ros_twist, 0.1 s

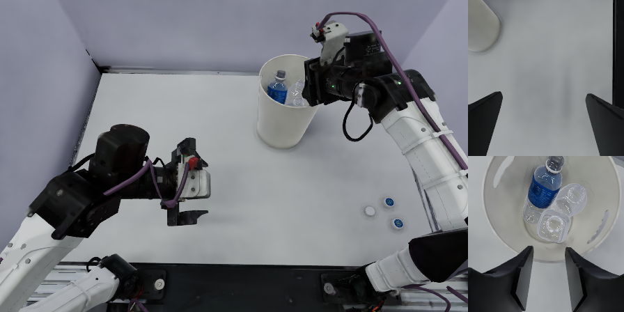R 429 -158 290, 73 31 -61, 42 -91 3, 38. L 176 94 269, 19 -84 -51, -97 -8 -23, 93. Camera -27 29 799, 47 0 -88, 2 -100 1

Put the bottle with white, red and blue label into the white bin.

right_twist: {linear: {x: -0.071, y: -0.016, z: 0.069}, angular: {x: 0.13, y: -0.24, z: -0.01}}
right_gripper: {position: 0.078}
left_twist: {linear: {x: 0.000, y: 0.000, z: 0.000}, angular: {x: 0.00, y: 0.00, z: 0.00}}
left_gripper: {position: 0.093}
